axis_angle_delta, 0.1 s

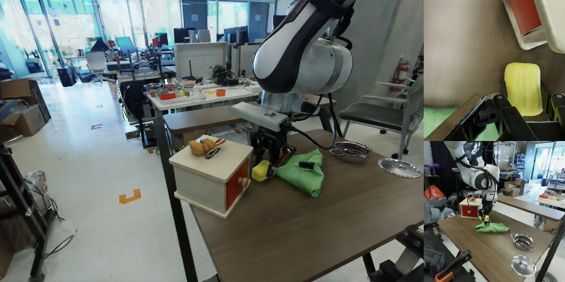R 662 162 26, -5 16 -99, 96 29 0, 40. Camera 269 454 353, 84 -30 -45, -35 -93 -3

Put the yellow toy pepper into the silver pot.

position: 0.0 0.1 1.3; gripper: 0.0
